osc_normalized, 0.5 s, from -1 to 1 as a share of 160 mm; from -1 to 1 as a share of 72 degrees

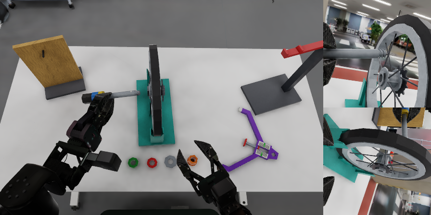R 364 -68 141, 85 44 -27, 49 -86 14, 50. L 493 170 205, 93 -34 -15, -23 -21 -95, 16. Camera 154 26 861, 43 -2 -90, 1 -100 3

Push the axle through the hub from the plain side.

[-0.068, 0.038, -0.343, -0.108, 0.342, 0.032, -0.06, 0.207, -0.026, -0.247, 0.155, -0.041, 0.038, 1.00]
